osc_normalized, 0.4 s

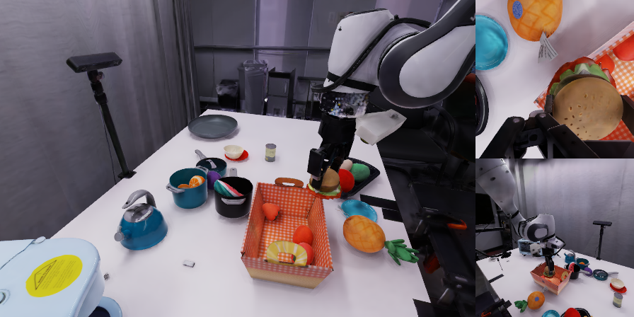R 476 -15 177, 2 2 -100, 51 86 3, 68. Camera 518 512 525, 27 -81 -51, -95 -32 0

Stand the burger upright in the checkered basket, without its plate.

[0.213, 0.204, -0.009, -0.005, -0.007, 0.070, 0.36]
